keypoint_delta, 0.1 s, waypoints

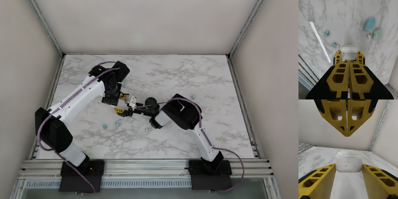R -155 840 464, -98 -8 20, 21 -19 96, 58. L -160 770 449, -8 97 22, 20 -20 96, 0. Camera 956, 1 86 50, 100 -1 0

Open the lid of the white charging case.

R500500500502499510498503490 L508521504503500505501502497
